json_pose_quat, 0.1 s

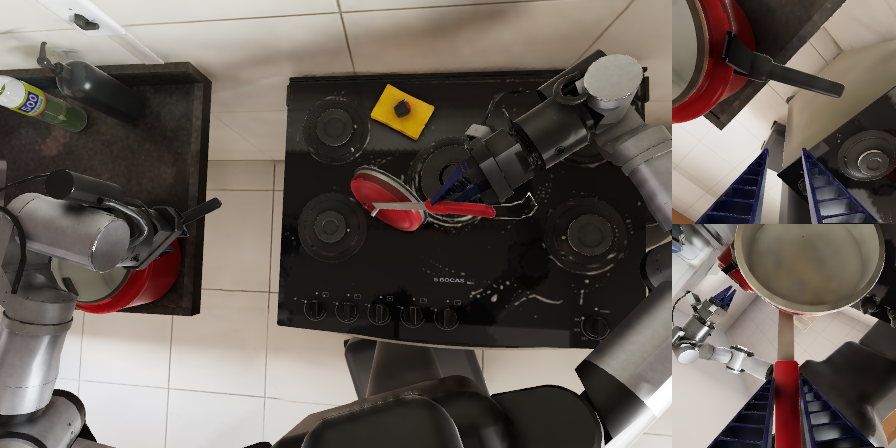R 333 -191 210, -18 95 -24, -66 -30 -69, 25. L 426 280 196, 6 9 -99, 45 -89 -6, 36. Camera 280 -100 896, 11 12 -99, -31 -94 -15
{"right": {"position": [0.333, -0.191, 0.210], "rotation": [0.544, -0.755, 0.229, 0.286], "gripper": 0.025}, "left": {"position": [0.426, 0.280, 0.196], "rotation": [0.037, -0.972, -0.229, -0.037], "gripper": 0.036}}

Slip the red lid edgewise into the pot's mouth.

{"right": {"position": [0.337, -0.192, 0.212], "rotation": [0.553, -0.744, 0.241, 0.288], "gripper": 0.000}, "left": {"position": [0.431, 0.265, 0.197], "rotation": [0.026, -0.969, -0.243, -0.042]}}
